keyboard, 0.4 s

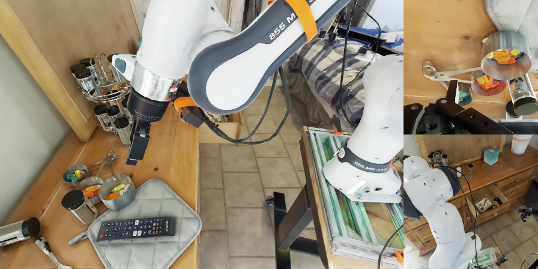R -170 343 315, -43 90 -11, 18 -3 -98, 88. Camera 485, -1 69 73, 100 2 0

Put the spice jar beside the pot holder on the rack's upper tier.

> a49 f14 s50 q2 j2
